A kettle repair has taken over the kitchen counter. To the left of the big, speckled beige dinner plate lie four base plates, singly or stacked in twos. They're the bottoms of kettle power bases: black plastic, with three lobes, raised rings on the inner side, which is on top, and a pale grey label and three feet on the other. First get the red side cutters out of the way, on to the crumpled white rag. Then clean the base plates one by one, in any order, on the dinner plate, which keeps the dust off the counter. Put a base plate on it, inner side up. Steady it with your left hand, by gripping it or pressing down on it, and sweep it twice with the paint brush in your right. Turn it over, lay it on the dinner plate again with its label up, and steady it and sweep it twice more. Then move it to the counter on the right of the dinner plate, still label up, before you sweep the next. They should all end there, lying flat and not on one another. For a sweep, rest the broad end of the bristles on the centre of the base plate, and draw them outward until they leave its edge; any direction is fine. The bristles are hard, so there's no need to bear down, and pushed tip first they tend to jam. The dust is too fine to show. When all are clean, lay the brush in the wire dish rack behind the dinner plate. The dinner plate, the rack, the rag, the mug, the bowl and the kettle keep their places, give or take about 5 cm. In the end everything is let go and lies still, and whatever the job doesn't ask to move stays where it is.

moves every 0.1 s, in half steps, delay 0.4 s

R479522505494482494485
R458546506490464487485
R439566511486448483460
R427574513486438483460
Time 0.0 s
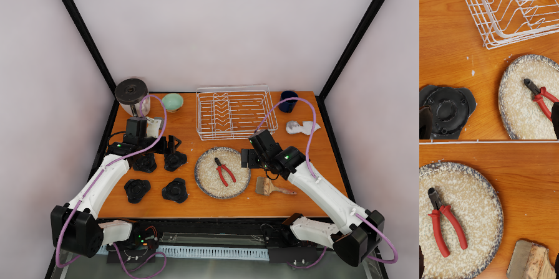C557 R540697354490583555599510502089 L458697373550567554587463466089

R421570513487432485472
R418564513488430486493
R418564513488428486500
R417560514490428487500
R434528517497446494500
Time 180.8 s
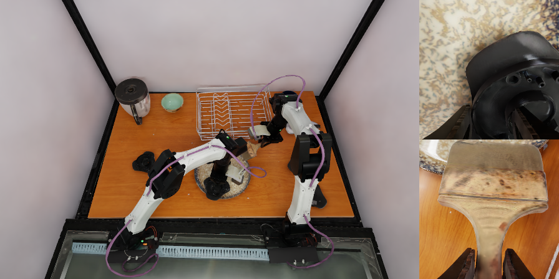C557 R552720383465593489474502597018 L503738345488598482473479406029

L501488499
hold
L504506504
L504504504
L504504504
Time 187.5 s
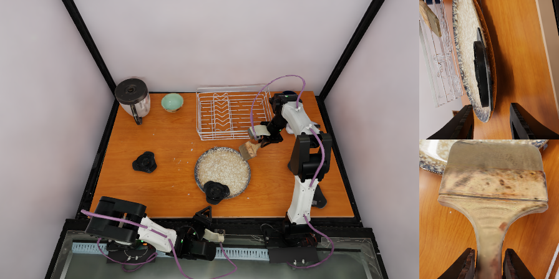C557 R552720383465593489474502597018 L495732317540538583482592466026

L499504499
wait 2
L504508504499498501500
L510514510499494501500
L516518515499492501500
L516518518497490500500
L512516522497488500492
L512512528497486497492
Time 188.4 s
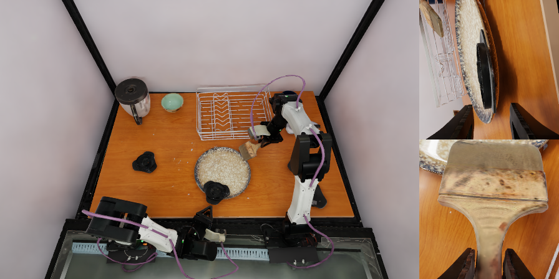C557 R552720383465593489474502597018 L496732317539538584482592466026

L506512525499488499489
L500512523497490500494
L499510516499494501495
L502506516497494500500
L503506514499494501500
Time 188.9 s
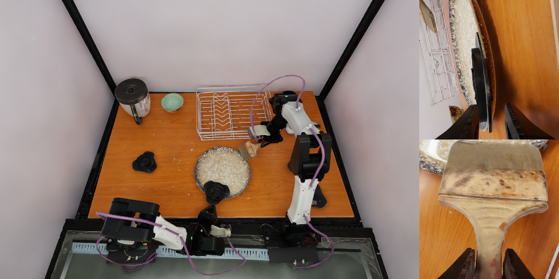C557 R552720383465593489474502597018 L499735322532539587486592464016

L502506513
L500506508
L496506504
L497504500
L499504499
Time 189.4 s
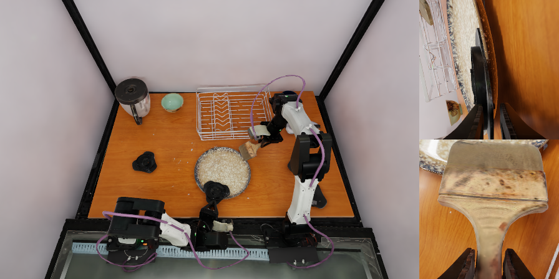C557 R552720383465593489474502597018 L500736325528539588488592463012

L499504499
L499504499
L499504499
L499504499
L499504499
L499504499
L499504499
L499504499
L499504499
L499504499
L499504499
L497504500499500501488
L497504500499500501488
hold
L499508499
L497508497
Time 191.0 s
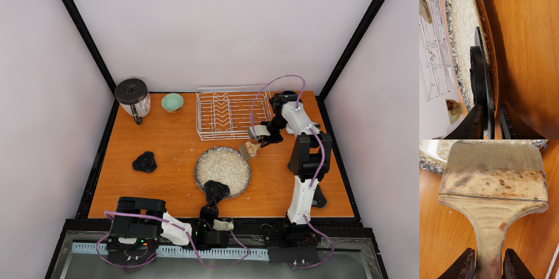C557 R552720383465593489474502597018 L500737326527539588487592463004

L497508497
L499484499499506501498
L500458500501508501498
L500448520499520501498
L499448538496530504498
L500456561494538506499
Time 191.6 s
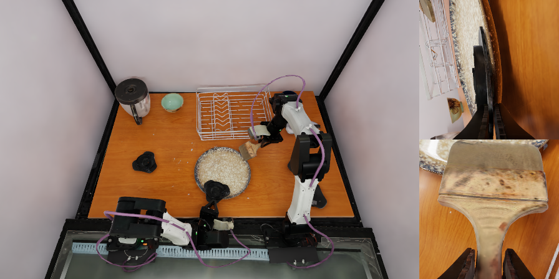C557 R552720383465593489474502597018 L500736326527537589489593464003

L515456570496544501499
L528456566499550499499
L532456559501556496499
L534456552505558491499
L531454549510560490499
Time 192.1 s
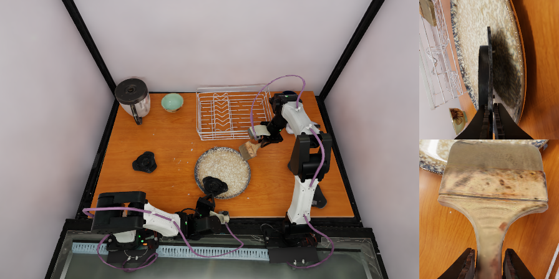C557 R552720383465593489474502597018 L497731335535546582478589460002

L531454546514560486499
L529452545517560483499
L529450542521560481499
L531450543522560480499
L532452525521546481499
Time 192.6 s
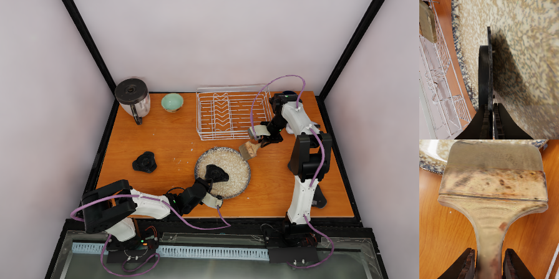C557 R552720383465593489474502597018 L498730349553551568467586462002

L537446511521534481499
L538446498519522483499
L535446501518514484499
L530446509518508484499
L527446512518504484499
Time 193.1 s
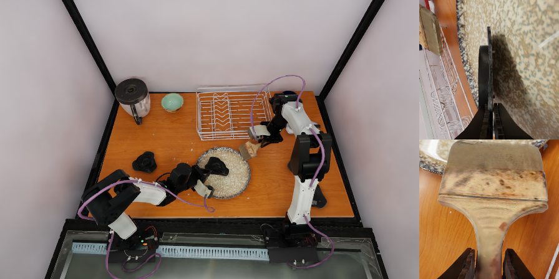C557 R552720383465593489474502597018 L497730357570549553461587470002

L524448512518502484499
L519456512515502487499
L510470510510500490499
L504482507506498494499
L501492504
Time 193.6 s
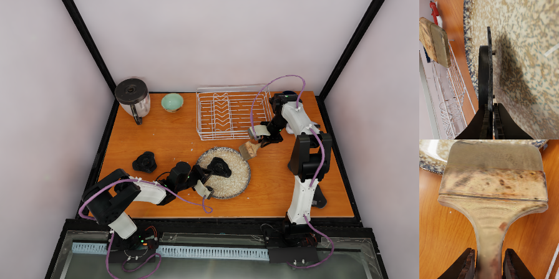C557 R552720383465593489474502597018 L500727356574544550463590476002

hold
hold
L496502501
L497502500
L497502500
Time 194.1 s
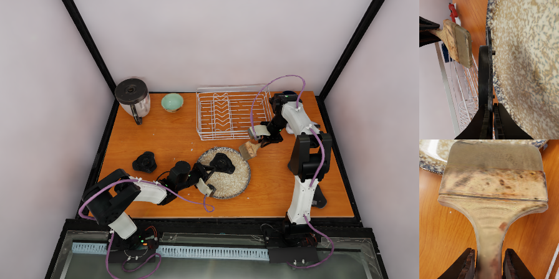C557 R552720383465593489474502597018 L502723357577538551467592481002

L497504500
L497502500
L496502501
L497504500
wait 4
L499522499496502504508
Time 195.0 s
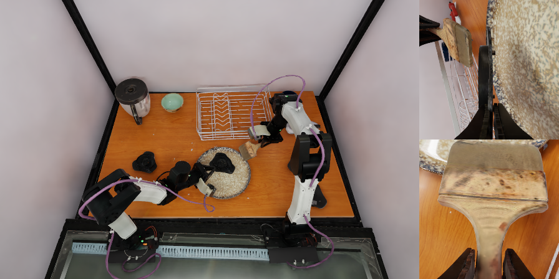C557 R552720383465593489474502597018 L502723357576538552467592480002

L497540497493502507500
L493562493489502512500
L490578490486502514500
L487572488488502513500
L486562486489502512500
L483558483489502512500
L478566479486502514500
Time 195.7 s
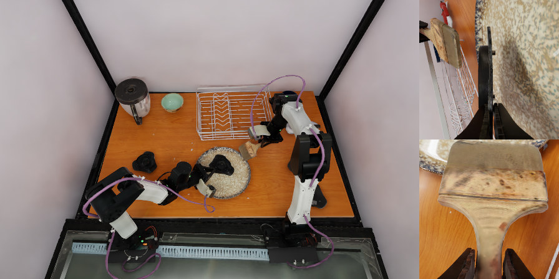C557 R552720383465593489474502597018 L501730356574544550463590476002

L476568476485502516500
L475570474483502517500
L474570472482502519500
L474570472482502519500
L473568474482502519500
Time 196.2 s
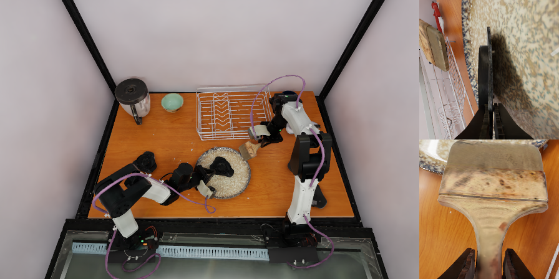C557 R552720383465593489474502597018 L502732357575543550463590477002

L473570474482502519500
L473570474482502519500
L473568471482502519500
L473568471482502519500
L474560472482502519500
L477556475483502517508
L480548478485502516500
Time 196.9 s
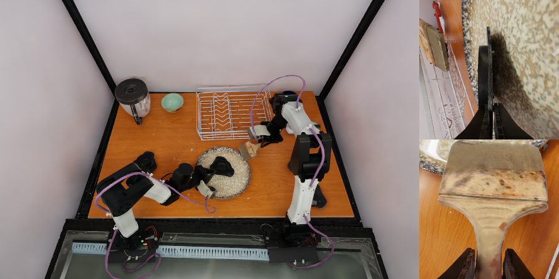C557 R552720383465593489474502597018 L502732357575543551464590477002

L483544481486502514500
L487534485489502512508
L488528489490502510500
L490524490492500509500
L494512497497500506508
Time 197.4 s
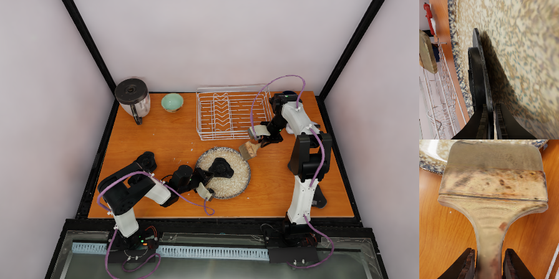C557 R552720383465593489474502597018 L500736355574547549461588474005

L494510497
L494510497
L497502500499500501508
hold
L500496503
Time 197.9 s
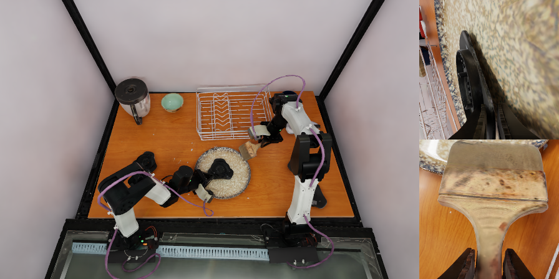C557 R552720383465593489474502597018 L499740354572551546457586471008

L500496503
L500496503
L501496504
L501496504
L501496504
L500496503
L501496504
R472504489499492501490 L501496504
R444508480499482501490 L500496503
R417512470499474501490 L501496504
R429512473499478501490 L501496504
R430512474501480501490 L501496504
R433512477501480501490 L500496503
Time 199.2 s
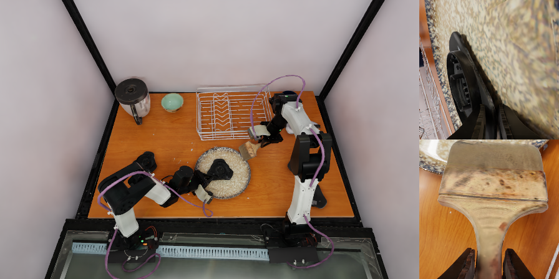C557 R550720382466593488472502596018 L499741353572553546456585471009

R420514473503478503490 L500496503
R435508481503482503490 L501496504
R430518477501482501490 L501496504
R433524477501482501490 L501496504
R445524483499486501490 L501496504
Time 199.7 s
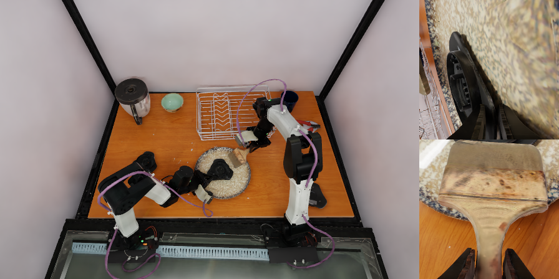C557 R536722377468593482457503590018 L499741353572553546456585471009

R462536485499492501490 L500496503
R483546492 L500496503
R496538499 L500496503
R496524501 L501496504
R500518506 L501496504
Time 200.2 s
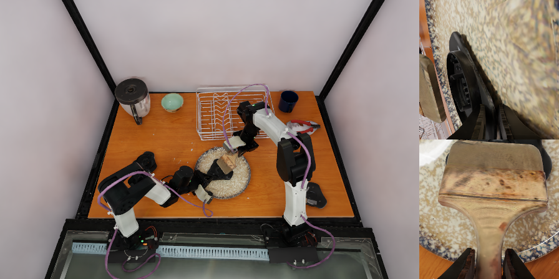C557 R524724372470593479445501584018 L499741353572553546456585471009

R501516504 L501496504
R519516512500508497490 L500496503
R534516522500514497490 L500496503
R550516529500518497490 L500496503
R560518533500522494490 L501496504
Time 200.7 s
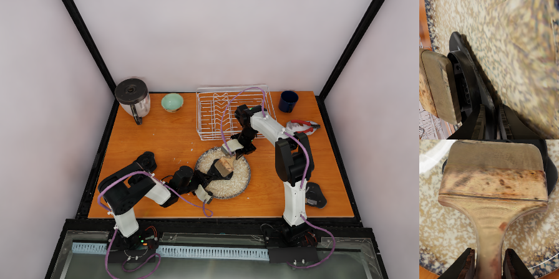C557 R523727372468592479446501584018 L499741353572553546456585471009

R564516531500522494490 L500496503
R560514524499520496490 L500496503
R558510523499518496490 L501496504
R558508523497518497490 L501496504
R539472518497512497490 L501496504
